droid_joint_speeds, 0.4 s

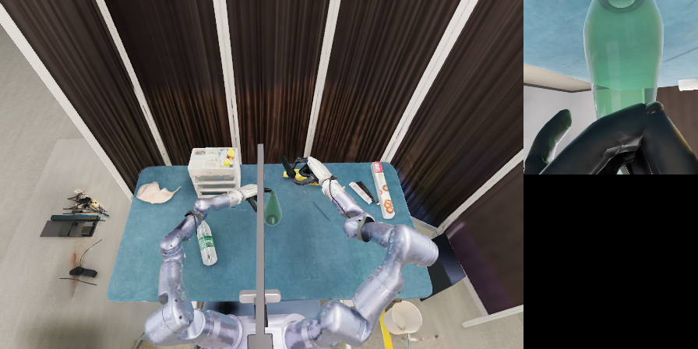R joints 70 -28 8 -111 -43 35 38, 490 -101 431, 4 97 -25, 98 1 20, 28, tips -18 92 116, -35 117 140, -30 78 86, -50 76 81, -58 75 62. L joints -65 -102 -59 -32 25 -32 53, 518 -6 151, -41 -75 -52, 87 -49 0, 78, tips 13 77 131, 23 142 144, 26 79 86, 39 79 72, 57 73 66. Camera -123 -21 1310, 57 3 -82, 3 -100 -1

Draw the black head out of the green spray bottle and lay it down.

[-0.03, -0.04, -0.23, -0.19, 0.00, 0.30, -0.60, 1.00, 0.000, 0.000, 0.000, 0.000, 0.000, 0.000, 0.000, 0.000, 0.000, 0.000, 0.000, 0.000, 0.000, 0.000, 0.000, 0.18, 0.18, 0.01, -0.10, 0.08, -0.22, 0.26, 0.12, 0.000, 0.000, 0.000, 0.000, 0.000, 0.000, 0.000, 0.000, 0.000, 0.000, 0.000, 0.000, 0.000, 0.000, 0.000]
